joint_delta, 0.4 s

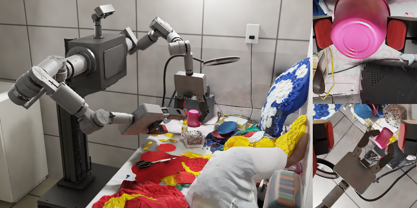R joints -12 17 143 99 18 38 -10, 492 -205 236, 37 87 -34, -72 4 -69, 106. L joints -35 111 -152 50 48 94 39, 492 192 105, 4 20 -98, -98 21 0, 50. Camera 939 -1679 890, -32 88 -34, 94 34 0

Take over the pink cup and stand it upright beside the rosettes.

R500502501501500502499500 L496505498489496509504489
